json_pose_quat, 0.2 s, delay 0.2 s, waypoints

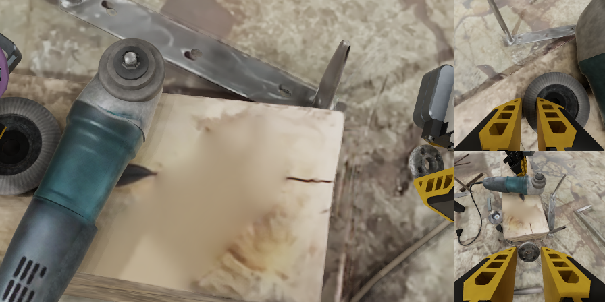R 405 -151 294, 19 70 -69, 96 -27 -2, 29. L 482 233 165, 39 -30 -87, -60 -80 1, 17. Camera 168 -1 1091, 29 1 -96, 1 -100 -1
{"right": {"position": [0.405, -0.151, 0.294], "rotation": [0.244, -0.735, -0.551, -0.310], "gripper": 0.029}, "left": {"position": [0.482, 0.233, 0.165], "rotation": [0.083, 0.918, -0.304, 0.241], "gripper": 0.017}}

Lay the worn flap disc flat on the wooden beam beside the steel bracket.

{"right": {"rotation": [0.246, -0.734, -0.553, -0.307], "gripper": 0.000}, "left": {"position": [0.483, 0.225, 0.164], "rotation": [0.105, 0.909, -0.315, 0.254], "gripper": 0.000}}
